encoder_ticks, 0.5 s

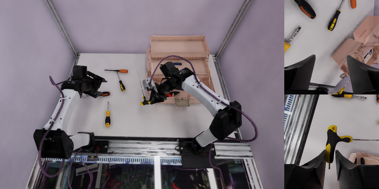R joints 34 87 78 -60 -48 -62, 203 -37 214, -21 76 -62, 96 27 0, 20. L joints -1 66 58 -44 8 -68, 299 246 199, 61 -14 -78, 68 -40 61, 70. Camera -205 -8 944, 52 2 -85, 3 -100 -1
2434,3041,2940,1366,1497,1344,20,2031,2799,2706,1550,2142,1278,70

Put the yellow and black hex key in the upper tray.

2357,3082,3193,1234,1695,1536,0,2031,2799,2706,1550,2142,1278,70
